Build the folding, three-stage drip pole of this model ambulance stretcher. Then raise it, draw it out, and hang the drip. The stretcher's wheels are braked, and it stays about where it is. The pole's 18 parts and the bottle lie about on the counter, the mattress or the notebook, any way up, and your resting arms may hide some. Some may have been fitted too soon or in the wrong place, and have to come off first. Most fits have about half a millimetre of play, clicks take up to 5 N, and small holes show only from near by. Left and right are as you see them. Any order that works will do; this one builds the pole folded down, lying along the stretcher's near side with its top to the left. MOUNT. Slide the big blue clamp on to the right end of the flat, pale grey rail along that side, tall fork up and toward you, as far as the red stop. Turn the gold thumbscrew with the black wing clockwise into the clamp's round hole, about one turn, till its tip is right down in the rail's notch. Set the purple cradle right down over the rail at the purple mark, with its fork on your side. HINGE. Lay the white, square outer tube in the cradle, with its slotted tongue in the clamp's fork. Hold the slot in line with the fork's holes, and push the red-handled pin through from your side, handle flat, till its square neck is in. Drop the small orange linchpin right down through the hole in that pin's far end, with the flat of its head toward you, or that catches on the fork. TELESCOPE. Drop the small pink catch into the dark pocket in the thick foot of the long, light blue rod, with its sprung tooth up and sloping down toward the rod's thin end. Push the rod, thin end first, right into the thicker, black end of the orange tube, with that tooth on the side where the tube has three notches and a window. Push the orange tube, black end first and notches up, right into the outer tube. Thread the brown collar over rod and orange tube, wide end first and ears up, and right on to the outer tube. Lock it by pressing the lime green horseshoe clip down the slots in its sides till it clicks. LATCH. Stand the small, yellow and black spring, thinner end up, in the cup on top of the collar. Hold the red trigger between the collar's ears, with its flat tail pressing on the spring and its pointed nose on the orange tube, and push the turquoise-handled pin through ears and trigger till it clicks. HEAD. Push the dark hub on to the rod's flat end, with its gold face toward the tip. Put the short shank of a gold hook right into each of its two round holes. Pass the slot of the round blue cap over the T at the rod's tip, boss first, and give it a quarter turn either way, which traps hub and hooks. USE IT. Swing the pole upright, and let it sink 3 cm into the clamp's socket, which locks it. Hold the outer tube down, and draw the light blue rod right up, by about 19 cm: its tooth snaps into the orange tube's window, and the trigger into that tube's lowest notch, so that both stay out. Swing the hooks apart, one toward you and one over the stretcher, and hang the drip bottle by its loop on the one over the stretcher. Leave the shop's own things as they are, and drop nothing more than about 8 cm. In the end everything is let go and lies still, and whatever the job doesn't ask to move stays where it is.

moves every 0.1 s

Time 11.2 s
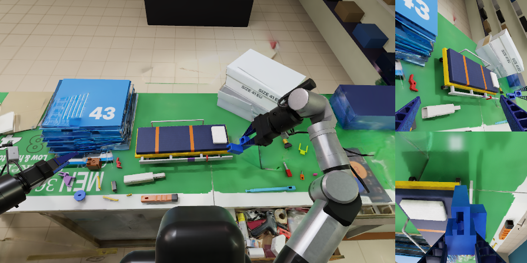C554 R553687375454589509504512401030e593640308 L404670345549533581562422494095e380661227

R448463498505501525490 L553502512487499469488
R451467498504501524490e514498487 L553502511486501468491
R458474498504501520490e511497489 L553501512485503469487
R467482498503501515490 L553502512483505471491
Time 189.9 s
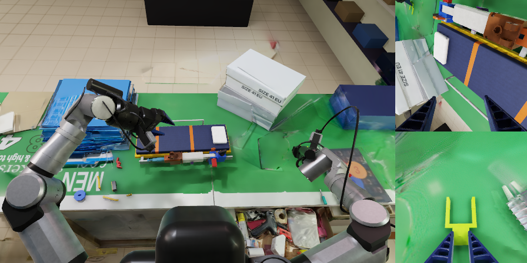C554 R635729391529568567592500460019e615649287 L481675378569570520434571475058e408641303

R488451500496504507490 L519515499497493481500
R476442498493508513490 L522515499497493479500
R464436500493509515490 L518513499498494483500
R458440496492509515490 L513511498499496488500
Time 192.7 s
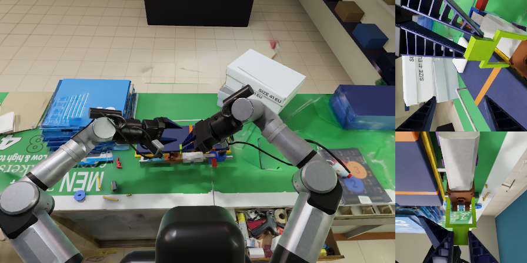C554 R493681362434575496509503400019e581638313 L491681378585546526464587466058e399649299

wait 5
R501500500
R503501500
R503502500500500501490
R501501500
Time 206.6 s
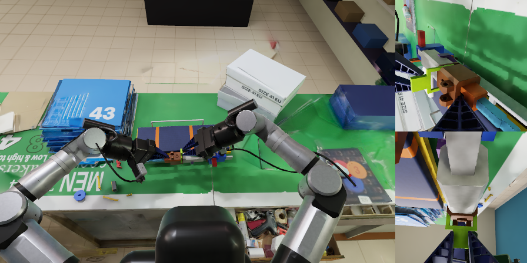C554 R494690362427568499511509401019e588644312 L480696361582557510445582484000e393652293

R500505500 L502500499
R501506500 L502500499
R501505500 L502500499
R500505500 L502500499
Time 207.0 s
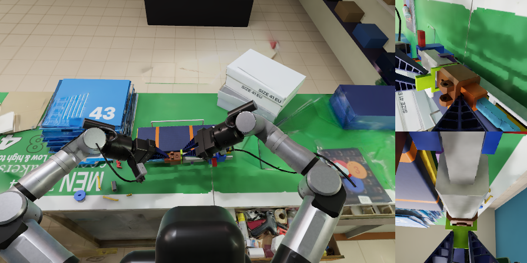C554 R494691362427568499511509401019e588645312 L480696361582557510445582484000e393652293

R500506500 L502501499
R501506500 L502501499
R501504500 L502500499
R500502500 L502500499
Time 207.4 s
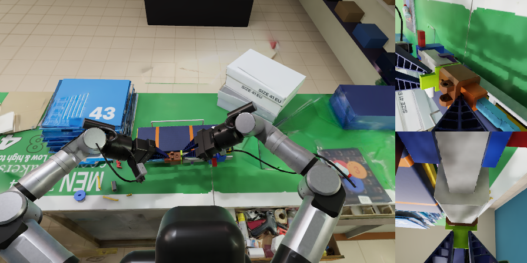C554 R494693362427568499511509401019e588646313 L480696361582557510445582484000e393652293

R500502500 L502500499
R501502500 L502500499
R501502500 L502500499
R500502500 L502500499
R500502500 L502500499
R501502500 L502500499
R501502500 L502500499
R500502500 L502500499
R500502500 L502500499
R501502500 L502500499
R501502500 L502500499
R500502500 L502500499
R500502500499501500514 L502500499
R501502500499501500508 L502500499
R501502500500500500505 L502500499
R498496500 L502500499
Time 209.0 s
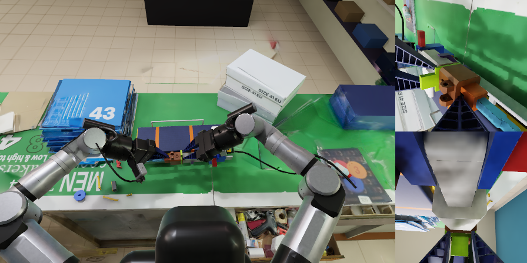C554 R494695362428569498511509401027e588646313 L480696361582557510445582484000e393652293

R498496500 L502500499
R498497500 L502500499
R499498500 L502500499
L502500499
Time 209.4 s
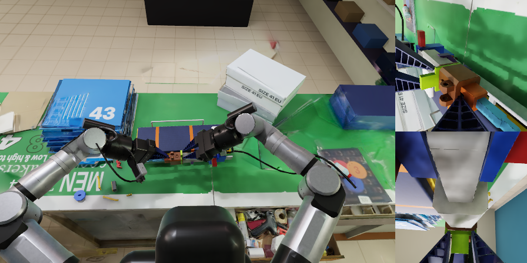C554 R494694362427569499511509401027e589646312 L480696361582557510445582484000e392652293

L502500499
L502500499
L502500499
L502500499
L502500499
L502500499
L502500499
L502500499
L502500499
L502500499
L502500499
R507493500 L493493498
R515485500 L484485497
R517484501 L474484501508502506500
R514487502 L470487505516503512500
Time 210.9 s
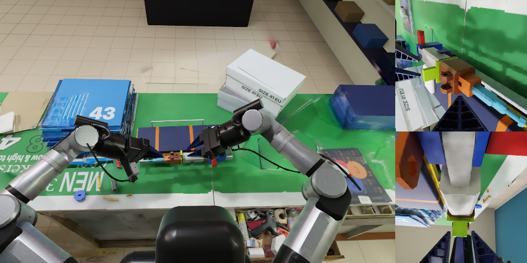C554 R499689362427568498511509401027e591644311 L473693360578561512440579491000e391649290

R507494501 L468489502522508516500
R502498501 L467491500525512519500
L469493499526513520500
L473494497526514519500
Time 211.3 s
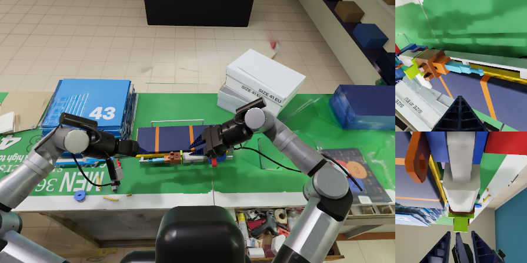C554 R500688362427568499510509401027e591644310 L460690361563574524422556528000e387644282

L476495496526514518514
L477496497526515518505
L479497496525515519500
Re499495499 L479498496525514519500
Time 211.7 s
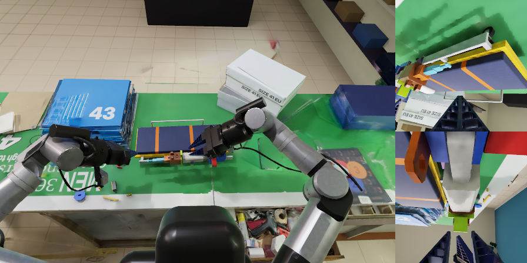C554 R500688362427568498511509401027e591644310 L451689360548577541422517560001e384641271

Re499495499 L480500495525515520506
R502501501 L479501494524515520507
L480502494524515520506
L480504494524514519500
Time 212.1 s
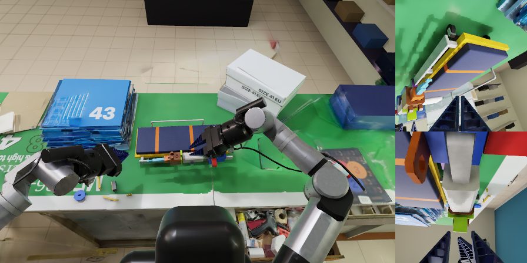C554 R500688362427569499511509401027e591643310 L442688358537571560439470573005e381638258

L481505493524514519500
L481505493524513520500
L482506492524513520506e507486468
L483506491524514520506e509484472
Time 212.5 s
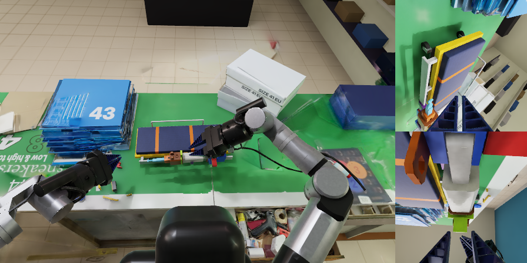C554 R500688362427569499511509401027e591643310 L436689357533557575465434566007e382635245

L483509491522514521505
L484509492521514520500
L485510491519515521500
L485510492519517522500
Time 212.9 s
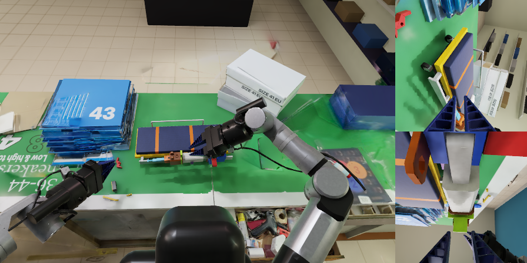C554 R500688362427569499511509401027e591643310 L431692353536542583503410544011e383634238

L486511492517519522505
L486515490515520522505
L489514491515521522505
L490514491514522521500
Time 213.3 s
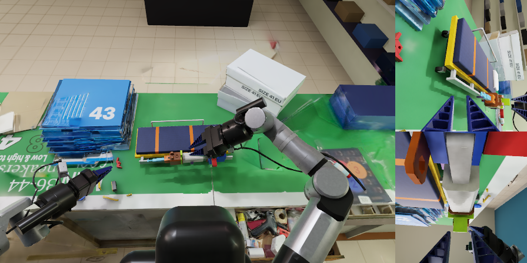C554 R500688362427569499511509401027e591643310 L427697348552535578546412509017e383633242

L492513491514523521500
L493512491515523521500
L496513491514523520505
L497514491513523520505
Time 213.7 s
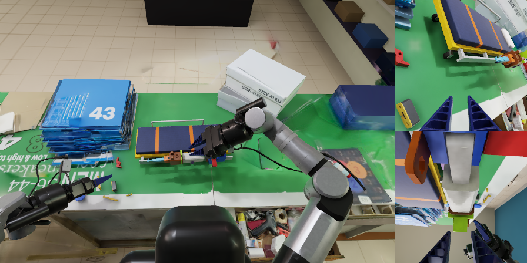C554 R500688362427569499511509401027e591643310 L427703343567538564567431472021e382636247

L498514492514524520500
L499515492514525520500
L500517492514524521500
L501517492514524521500
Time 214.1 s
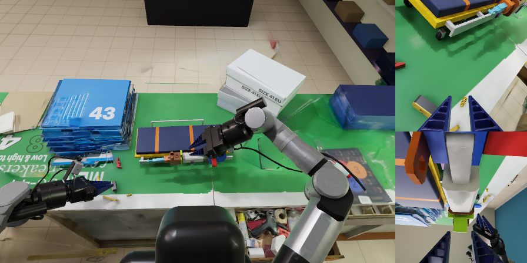C554 R500688362427569499511509401027e591643310 L428711339574549545566461435022e380639252

L504518491515524520500
L506519492515523520500
L508520491512521518500
L512519492510520515500
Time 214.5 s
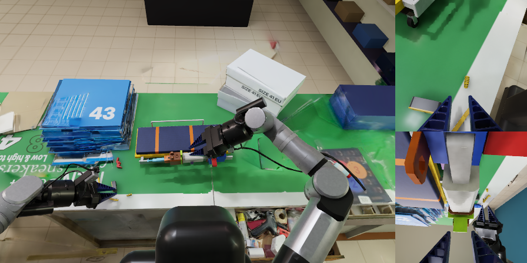C554 R500688362427569499511509401027e591643310 L430719335572561533549489414022e380641255

L509516494506515511500
L507511497504510507500
L503504500503504504500
hold
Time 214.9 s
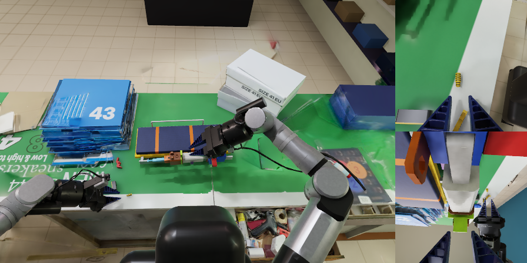C554 R500688362427569499511509401027e591643310 L433724332569568525535499406022e380642258

L499498501
L498499502
L498499502
L499499501
L499500501
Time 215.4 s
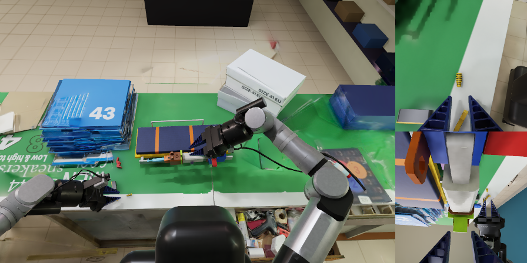C554 R500688362427569499511509401027e591643310 L433724333569568526535500406022e380642258

hold
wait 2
L505505502
L509510504500501499500
L512511503
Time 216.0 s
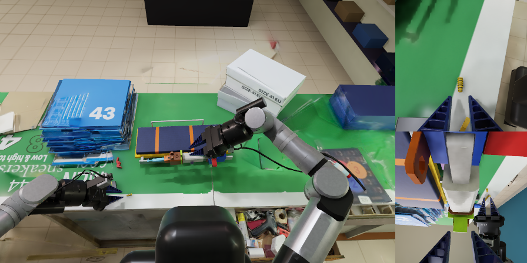C554 R500688362427569499511509401027e591643310 L436726334569567526534501406022e380643259

L508509503
L504505501
L504505500
L504506500
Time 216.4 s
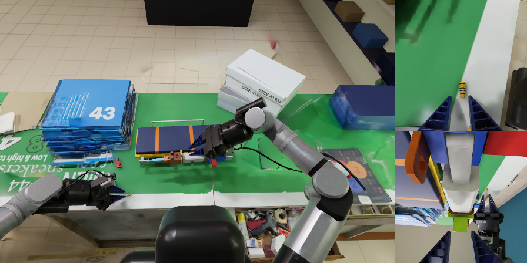C554 R500688362427569499511509401027e591643310 L437728335569567526535501406022e379645261

L505506500
L505505500
L505505500
L505505500
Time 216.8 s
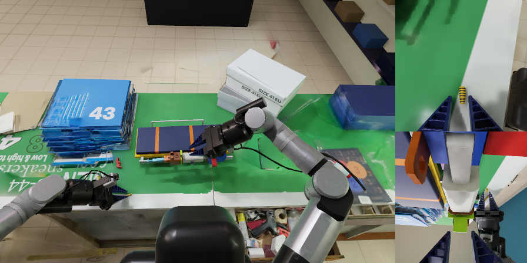C554 R500688362427569499511509401027e591643310 L439729336569567526535501406022e379646263

L503504499
L502503498499501500478
L501502498499500500478
L500501499500500500490
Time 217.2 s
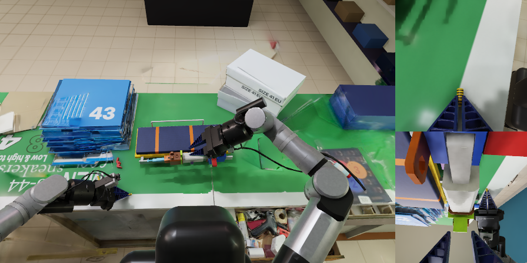C554 R500688362427569499511509401027e591643310 L440730336569567526534500406007e379647263

L500501499500500500495
L500501499499500500495
L500501499499500500495
hold
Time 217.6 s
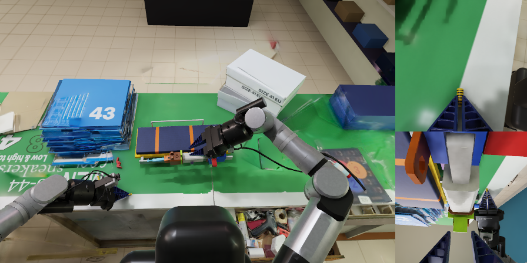C554 R500688362427569499511509401027e591642310 L440730336569567525534500406007e379646263

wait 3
R499487501497505504500 L500487500501501500495
R498473502494510507500 L501473500502502501495
R497460504491518512500 L504458504509509506495
R494454506488523517500 L509451505515516510495
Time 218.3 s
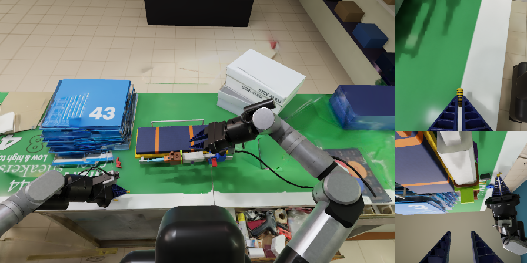C554 R500675365419558508489498401027e596640305 L440719336567570524525509404007e380643261

R494464507486525519500 L514446508519521512495
R492477507486525518500 L517446509521524513495
R493495506485525518500 L521450512522525514495
R493507505485524518500 L524456513522524514495
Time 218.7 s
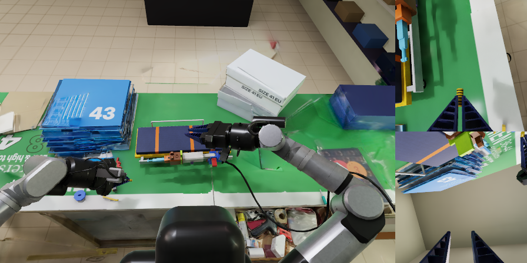C554 R497666370413538531457471415027e605640297 L446700340560576523488538408007e381640262

R494520503486522516500 L528461513522524514495
R495524501488520515500 L528465513522525514495
R497523499490515511500 L530470514522525514495
R497518497493510508500 L530474515522524514495
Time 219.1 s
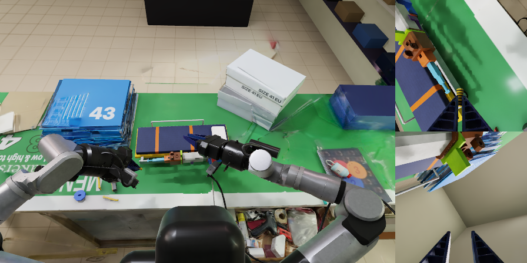C554 R496674372418527550444450434027e608644296 L457688345552581528449556435007e384641272

R498508498497504504500 L532479515522525514495e511508534
R497504497 L532483514521525514495e513509534
Re498495501 L532488513520524514495
Re498494500 L531490514521524514495
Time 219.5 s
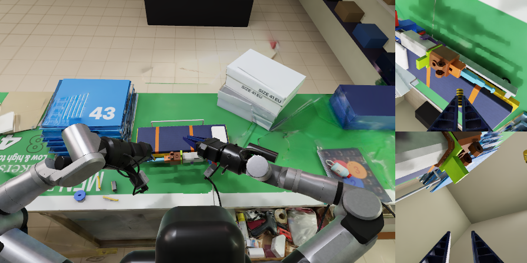C554 R496675371418526550444446437027e608645296 L468683351546582534422556470007e389643284

L530494513521525514495
L528498512521524514495
L526502510521524514495
L525504509520524514495
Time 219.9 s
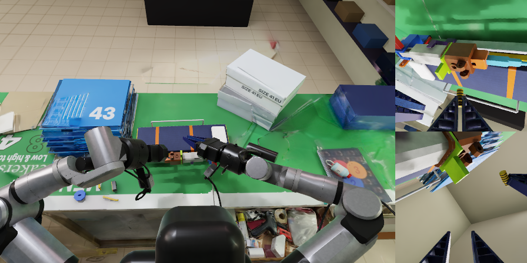C554 R496675371418526550444447436027e607644296 L480682358542579545409536522007e395645293

L522507508520524514495
L519508507520524514495
L514511504517521513495
L511511503515518511495
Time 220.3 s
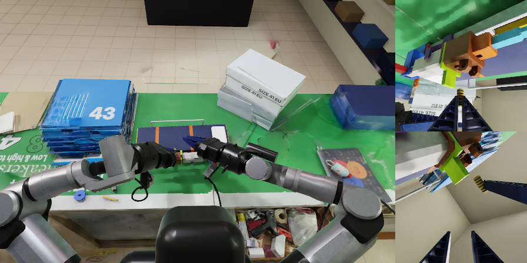C554 R495676371418526550444447436027e607644296 L487685361542574553418506557007e397647296

L506513501509511506495
L503516499504505502495
L501510499
L500503498
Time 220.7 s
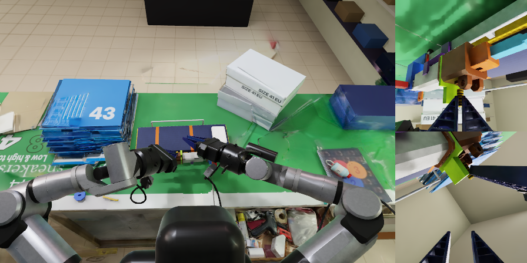C554 R495676371418526550444447436027e607644296 L488690362543572554422499563007e396649296

L501498500
L501498500
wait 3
L499501499
L498503499499500500495
L499503499
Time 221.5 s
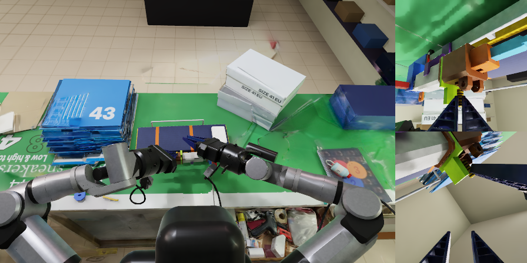C554 R495676371418526550444447436027e607644296 L488691361543572554423500563007e396649296

hold
L499503500
L499506500
L500506500
